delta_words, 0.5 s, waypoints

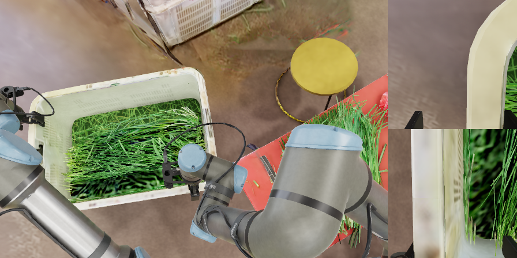R -159 1196 215, -15 99 -3, -14 1 99, 88. L -786 1185 443, 2 100 0, 99 -2 11, 87. Camera 1496, -12 94 32, 99 13 0

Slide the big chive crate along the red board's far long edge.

R right 4 up 4 away 10 ccw 1 close 1 L up 1 near 4 ccw 2 open 1
